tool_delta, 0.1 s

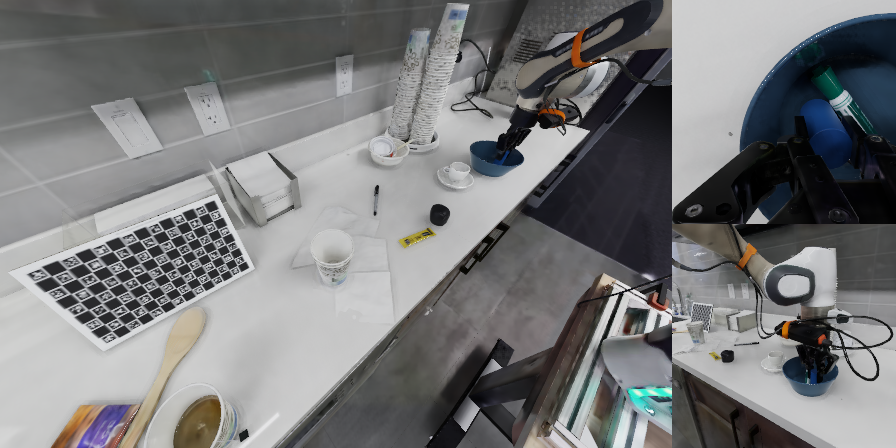R 608 441 748, 1 100 -2, -89 0 -46, 30. Camera 495, 1 74 68, 100 -1 0

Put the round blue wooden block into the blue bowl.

R492497504500498499470
